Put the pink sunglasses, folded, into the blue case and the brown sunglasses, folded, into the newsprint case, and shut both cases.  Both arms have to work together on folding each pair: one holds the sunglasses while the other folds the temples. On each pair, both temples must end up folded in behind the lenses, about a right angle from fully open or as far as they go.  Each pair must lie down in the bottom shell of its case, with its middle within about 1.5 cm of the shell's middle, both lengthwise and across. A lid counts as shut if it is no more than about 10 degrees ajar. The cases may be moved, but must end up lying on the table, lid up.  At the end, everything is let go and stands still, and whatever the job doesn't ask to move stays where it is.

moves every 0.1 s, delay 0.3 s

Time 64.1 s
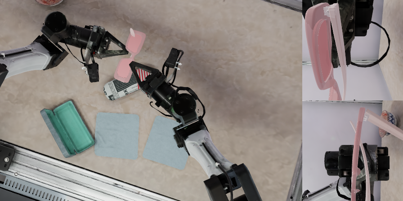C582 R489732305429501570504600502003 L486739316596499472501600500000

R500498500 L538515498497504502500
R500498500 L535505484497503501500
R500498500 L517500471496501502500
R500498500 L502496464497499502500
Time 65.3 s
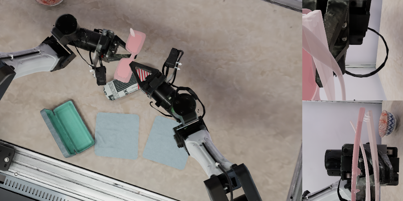C582 R489732305429501570504600502003 L493740311595500468499600498000

R500498500
R500498500
hold
hold
L500498499
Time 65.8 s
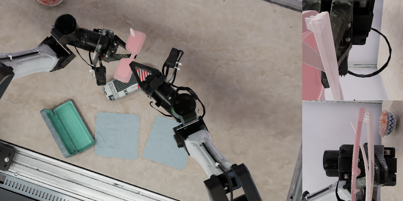C582 R489732305429501570504600502003 L493740311595500469500600498000

L500498499
hold
hold
hold
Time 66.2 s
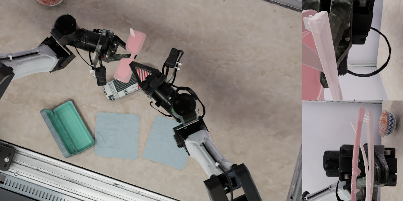C582 R489732305429501570504600502003 L493740311595500470500600498000

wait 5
L492500503
L483500505
L471499505500499502500
L461497504500498504500
R492506493500496495497 L461493498500496509500
R484512485500491489497 L467492489499495513500
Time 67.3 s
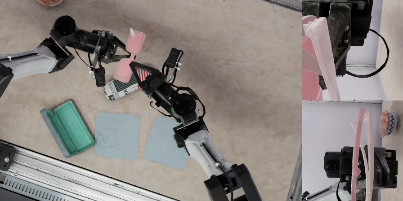C582 R489732305429501570504600503003 L492740311595500470499600497000

R468527468500480479497 L473496479497494519500
R453540453500470470497 L475504476495492523500
R442551442501460466497 L473515473493490528500
R439557436502455465497 L471524470491488531500
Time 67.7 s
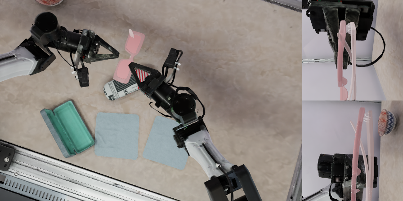C582 R488733303427503568508600503003 L480735310597507475493600498000

R440562432503451469497 L466530466489486536500
R443571429502448471497 L461532463488485539500
R454575436499454476497 L455535459487483543500
R466574443496461480497 L450540455487481546500
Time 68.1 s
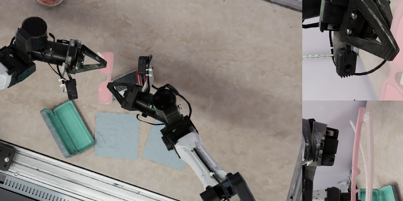C582 R471739289412523542531594514003 L473730301596525484474597496000

R486557458494474486497 L444546452486479550500
R497539474494484491497 L440550450486476553500
R502525484495491495497 L436552452486474554500
R502520490495494497497 L435549454487472554500
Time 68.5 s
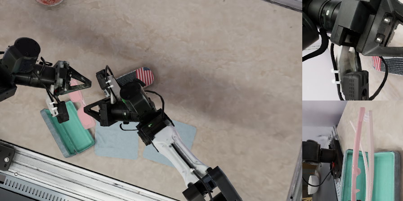C582 R455752275409540507540585534003 L462732288584554495446583487000

R502519492495496497497 L435547456490471553500
R501519493495496497497 L435546457492471552500
R501518494495497498497 L442550463493473546500
R501514496496498498497 L450554470495475541500
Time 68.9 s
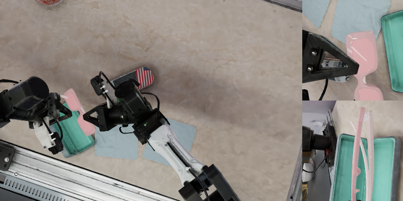C582 R454755271410544500541584536003 L446746269550586499418548469000

R501508497 L465548484497480529500
L475543492498485520500
R500497500 L486527499499490511500
R500497501 L494516501499493506500
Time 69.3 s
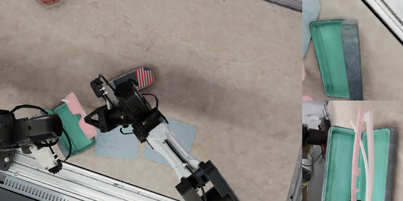C582 R454760269411546495542584534003 L431758257513599501413512453000

R500497501 L498510501499495504500
R500497501 L499509500499496504500
R500498501 L497509500499497505500
R500498501 L497509500498498505500
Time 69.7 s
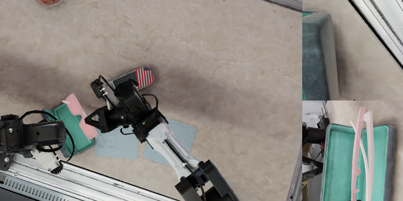C582 R455761269411546494542584534003 L426765255503600501416503446000

R500498500 L497508499498498505500
R499498500 L497505499499499503500
R500498500 L498501499
R500498501
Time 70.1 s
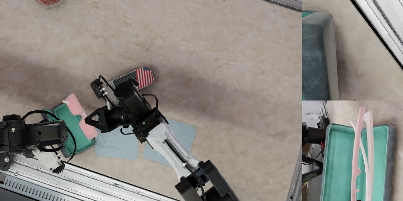C582 R455761269411546494542584534003 L426766256501600501417501444000

R500498501
R500498501
R500498500
R500498501
R500498501
R500498501
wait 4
R497502497
R493505494
R487513488500503500497
R481522481499504499497
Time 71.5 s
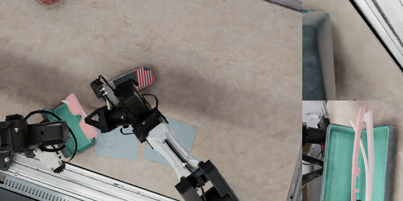C582 R454761269411546495542584534003 L426767255500600501417500444000

R480530479498504498497
R481532483498504497497
R487532492498505497497
R493537497498505496497
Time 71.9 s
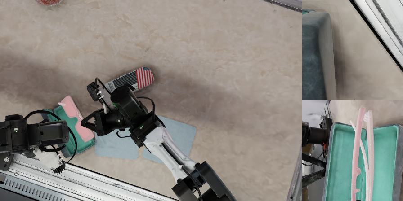C582 R451761266410544495540585535003 L426767255500600501417500444000

R497539497497505495497
R499536497497504495497
R500530496497503496497
R501526496497502496497
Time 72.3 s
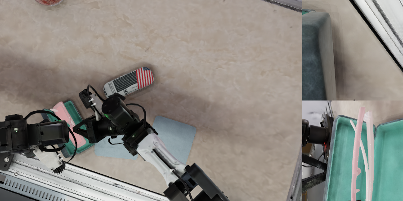C582 R445764263410543497539585536003 L426767255500600501417500444000

R503525496497502496497
R503526496496502495497
R503526496496502495497
R504527496496502495497
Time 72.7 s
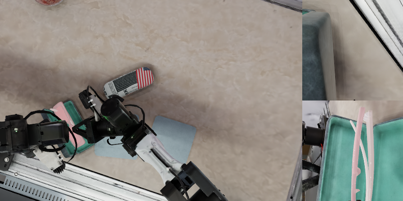C582 R444765263410543498540585535003 L426767255500600501417500444000

R504525496496501495497
R503517496497501497497
R501506499
R500498500
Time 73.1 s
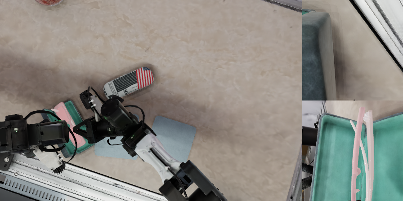C582 R445769263411545498542585533003 L426767255500600501417500444000

R499495501
R499495501
R499496501
R499496501
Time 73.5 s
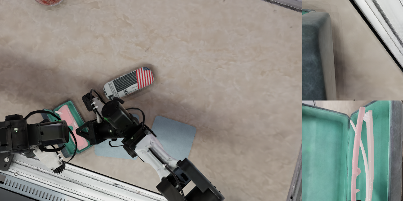C582 R446773262412547498544584531003 L426767255500600501417500444000

R499496501
R499496500
R499497500
R499497500
R499497500
R499497500
R499497500
R499497500
R499497500
R499497500
R500497500
R500497501501500500514
R500497501501500500507
R500498501501500500505
R500498501
R500498501
R500498501
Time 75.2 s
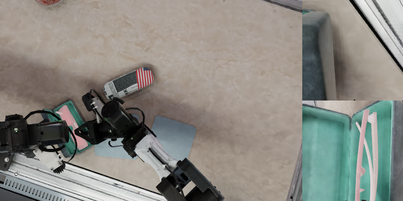C582 R445773262412547498544584531011 L426767255500600501417500444000

R500498501
R503495501
R507492501
R516484507
R526479513
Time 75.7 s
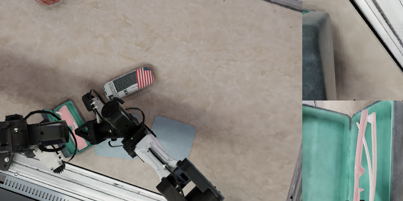C582 R445773262412547498544584531009 L426767255500600501417500444000

R529481514
R531487516498499498500
R522499507496498497500
R512505498496497497500
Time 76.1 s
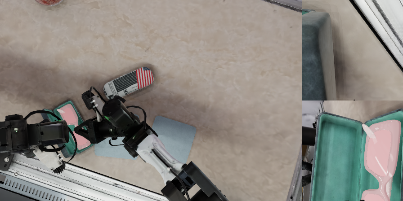C582 R447766264411545500542584534009 L426767255500600501417500444000

R505505495497496499500
R503502497498497500500
R502501498498497500500
R502501497498497500500
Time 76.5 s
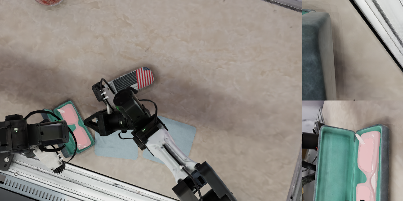C582 R454764268412547501545583532009 L426767255500600501417500444000

R501500498
hold
hold
R501502501
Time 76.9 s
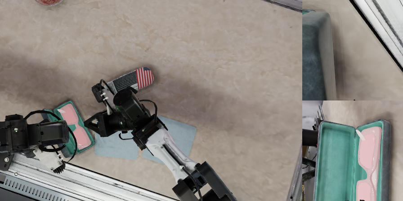C582 R454764267412547499544584532009 L426767255500600501417500444000

R501503501
R501503502
R501503502
R501503502
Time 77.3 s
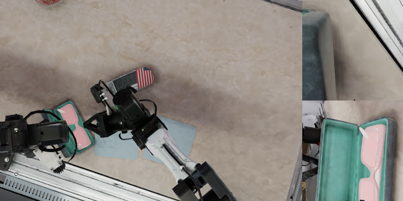C582 R454763266412546497543584533009 L426767255500600501417500444000

R501503501
R500503501
R500503500
R500503500
R500503500
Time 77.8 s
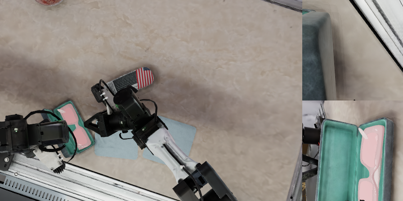C582 R454763267411546497543584532009 L426767255500600501417500444000

R500503500
R500502500
R500502500
R500502500
R500502500
R500502500
R509494501500501500522 L504501502500501500500
R519486501500501500522 L508502504499503500500
R540467501500501500534 L517499510499505500500
R558449499500500500520 L526496515499505499500
R557442495501498501513 L536493520500504498500
R547444492502497501500 L539493520500503497500
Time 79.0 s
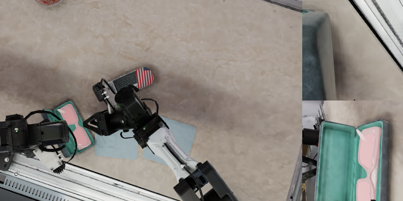C582 R456763268412547498544584531033 L426768256499600500417499444000

R527470485499495500500 L538500520500503498500
R513493481496495498500 L536506520
R504500483496495499500 L533513519
R502498487498496500500 L532517518
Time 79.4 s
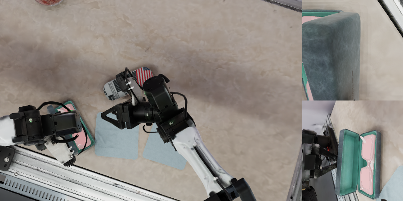C582 R472747273411546504544583533049 L435767261499600500416499446000

R501496489499497501500 L527517514501501497500
R500495490 L524516511501501497500
R500495491 L519511509501501496500
R501495493 L517507508501501496500
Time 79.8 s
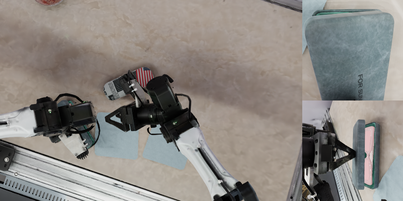C582 R474747270412547500545583532049 L442771266497600499415497447000

R501496494 L513504507501501497500
R500497496 L511504506
R500500498 L511499505
L510495505
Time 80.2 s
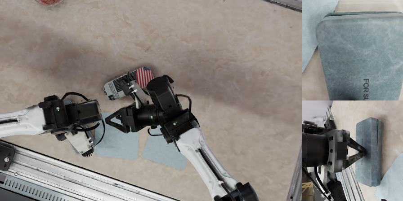C582 R474747269412547499544584532049 L445774267497600499415497448000

R499502499 L506480503501500498529
L502465501501500498529
L489450494500500499540
L478438488500500498522
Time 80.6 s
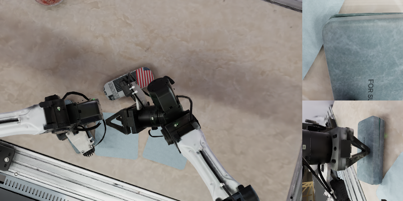C582 R475746268411546498544584532049 L446774267498600500415498448002

L475443486500500499516
L476454486
L484475489
L490489493499499503500
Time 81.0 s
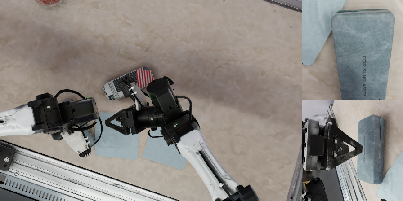C582 R474746268411546498543584532049 L444762266501600500415501448047

L495495496
L499495498
L501495498
L501494498
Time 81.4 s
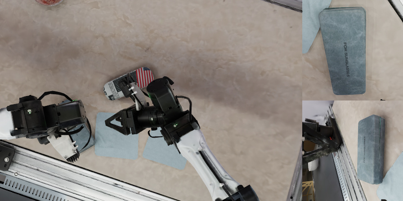C582 R474746268411546498543584532049 L439754264500600500414500448049

L501495499
L502495499
L502496500
L502497500
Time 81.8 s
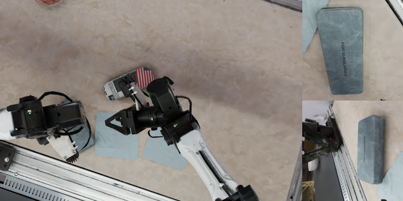C582 R474746268411546498543584532049 L439754264499600500415499448049

L501498500
hold
hold
hold
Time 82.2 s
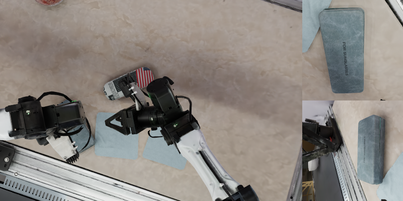C582 R474746268411546498543584532049 L439753263500600500415500447049

hold
hold
hold
hold
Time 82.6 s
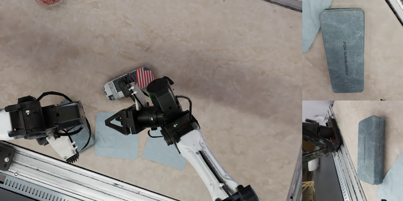C582 R474746268411546498543584532049 L439753263500600500415500447049

hold
hold
hold
hold
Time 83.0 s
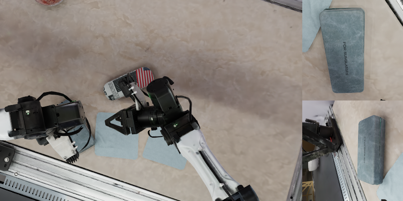C582 R474746268411546498543584532049 L439753263500600500415500447049

hold
hold
hold
hold
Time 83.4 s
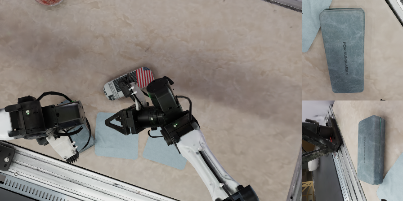C582 R474746268411546498543584532049 L439753263500600500415500447049

done
